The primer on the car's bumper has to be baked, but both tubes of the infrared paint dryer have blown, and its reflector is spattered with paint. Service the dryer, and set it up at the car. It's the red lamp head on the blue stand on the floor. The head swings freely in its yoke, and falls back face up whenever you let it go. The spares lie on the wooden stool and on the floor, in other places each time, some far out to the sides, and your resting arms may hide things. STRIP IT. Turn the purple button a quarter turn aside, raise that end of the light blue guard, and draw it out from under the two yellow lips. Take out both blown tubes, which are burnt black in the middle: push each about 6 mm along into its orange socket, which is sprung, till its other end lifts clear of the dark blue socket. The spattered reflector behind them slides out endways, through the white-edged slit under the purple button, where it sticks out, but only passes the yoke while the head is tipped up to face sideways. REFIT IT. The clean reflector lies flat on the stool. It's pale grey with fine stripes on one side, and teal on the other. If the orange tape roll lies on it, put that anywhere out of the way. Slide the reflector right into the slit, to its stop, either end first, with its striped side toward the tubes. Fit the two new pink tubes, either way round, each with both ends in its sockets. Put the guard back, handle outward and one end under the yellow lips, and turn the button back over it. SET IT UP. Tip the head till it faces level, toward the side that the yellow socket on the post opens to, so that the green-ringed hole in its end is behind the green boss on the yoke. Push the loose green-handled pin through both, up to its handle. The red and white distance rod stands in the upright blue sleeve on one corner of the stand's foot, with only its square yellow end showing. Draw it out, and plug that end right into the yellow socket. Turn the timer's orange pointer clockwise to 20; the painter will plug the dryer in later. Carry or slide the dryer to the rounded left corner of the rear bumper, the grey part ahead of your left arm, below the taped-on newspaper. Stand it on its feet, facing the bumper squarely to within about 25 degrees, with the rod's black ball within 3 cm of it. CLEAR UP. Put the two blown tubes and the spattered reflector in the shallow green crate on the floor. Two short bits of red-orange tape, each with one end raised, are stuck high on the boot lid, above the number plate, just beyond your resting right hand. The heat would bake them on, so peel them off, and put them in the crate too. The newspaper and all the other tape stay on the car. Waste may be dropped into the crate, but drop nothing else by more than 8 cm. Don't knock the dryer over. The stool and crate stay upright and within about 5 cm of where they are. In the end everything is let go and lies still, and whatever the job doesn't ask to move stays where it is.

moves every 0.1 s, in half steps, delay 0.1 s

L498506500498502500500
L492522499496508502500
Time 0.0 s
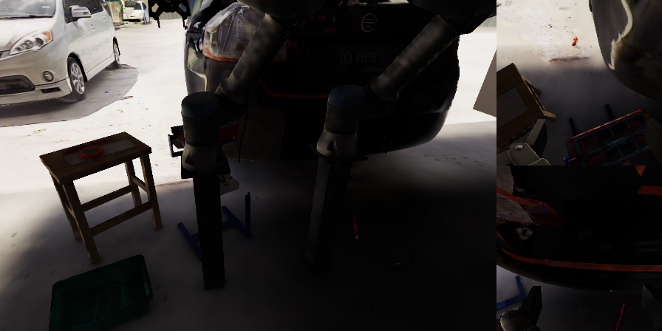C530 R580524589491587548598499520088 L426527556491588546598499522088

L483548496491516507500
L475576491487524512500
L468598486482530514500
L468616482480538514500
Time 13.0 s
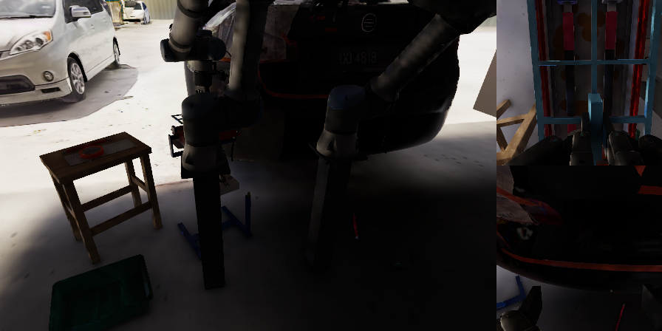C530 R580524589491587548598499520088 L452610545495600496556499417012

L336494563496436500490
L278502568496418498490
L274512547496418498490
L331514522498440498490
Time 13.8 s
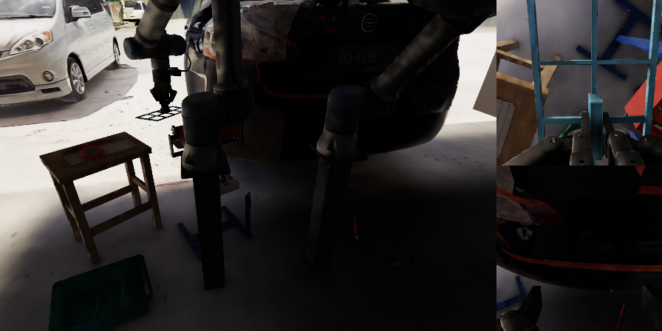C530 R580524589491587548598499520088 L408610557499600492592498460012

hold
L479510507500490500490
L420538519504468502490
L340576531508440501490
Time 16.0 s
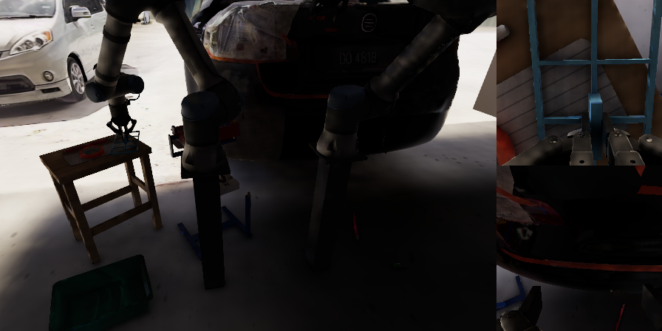C530 R580524589491587548598499520088 L355648558500600500596500527012

L502520496
L502512498500500500514
L502504500500500500512
L502504500500500500512
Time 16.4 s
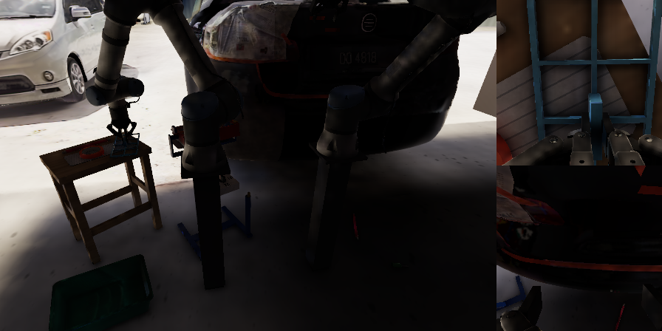C530 R580524589491587548598499520088 L355650558500600500596500527015

L502504498498500498505
L502504498
hold
hold
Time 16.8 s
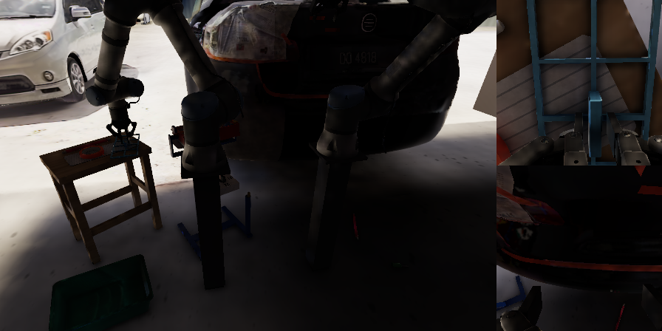C530 R580524589491587548598499520088 L355650558500600500596500527024

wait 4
L500488500
L500476500
L500464502
L498462502
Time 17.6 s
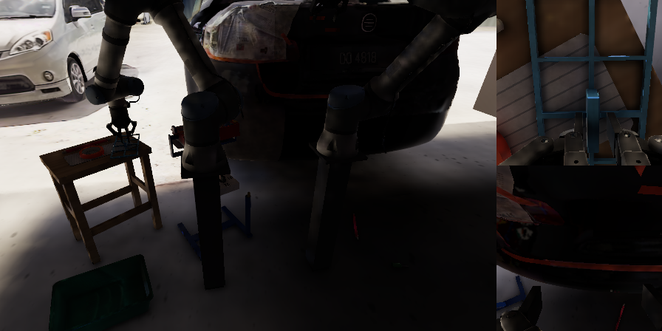C530 R580524589491587548598499520088 L356648557501600499596499527024

L498462502
L496462500
L496474500
L496486500
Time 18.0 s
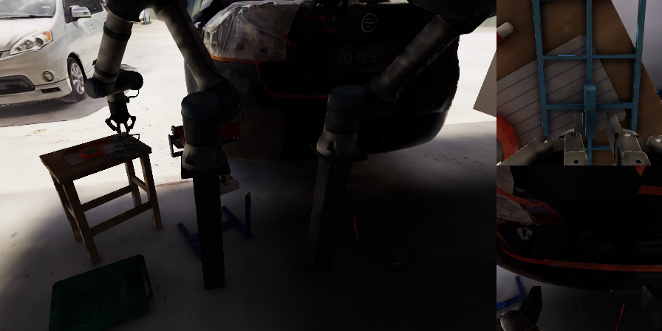C530 R580524589491587548598499520088 L356642557501600499596499527024

L496496500
L496496500
L498496500
hold
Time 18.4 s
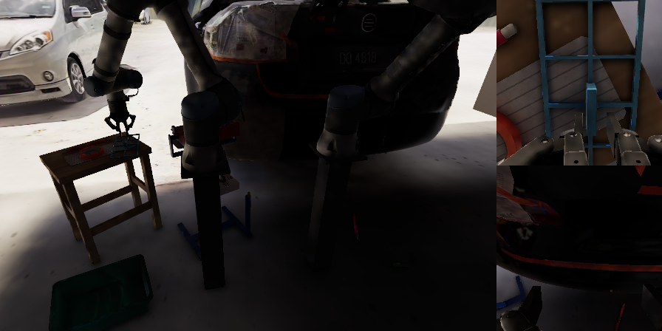C530 R580524589491587548598499520088 L355641558500600499596500527024

hold
hold
hold
L529486511502510500500
L607448536502534500500
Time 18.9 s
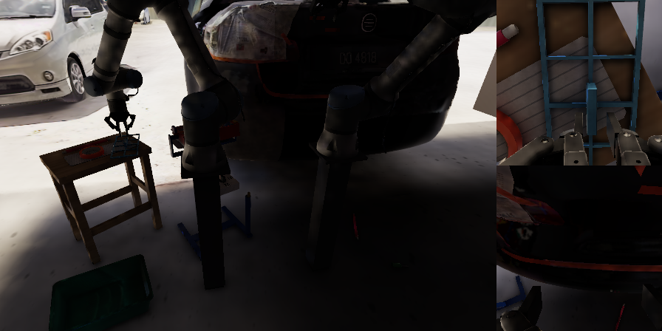C530 R580524589491587548598499520088 L356641558500600500596500526024

L710404558502566500500
L790380553502590500500
L702420527502564500500
L699436501504564498500
